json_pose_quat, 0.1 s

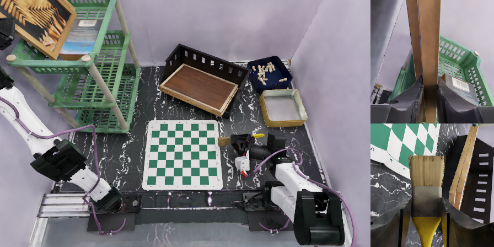R 229 -178 85, 37 87 -33, 44 14 89, 37. L 401 529 545, 98 8 17, -1 -88 47, 15. Camera -183 15 948, 50 1 -86, -1 -100 -2
{"right": {"position": [0.229, -0.178, 0.085], "rotation": [0.015, 0.301, 0.756, 0.581], "gripper": 0.037}, "left": {"position": [0.401, 0.529, 0.545], "rotation": [0.160, 0.617, 0.183, 0.748], "gripper": 0.015}}

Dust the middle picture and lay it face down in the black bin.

{"right": {"rotation": [0.015, 0.301, 0.757, 0.580], "gripper": 0.000}, "left": {"position": [0.391, 0.520, 0.575], "rotation": [0.156, 0.593, 0.143, 0.777], "gripper": 0.000}}
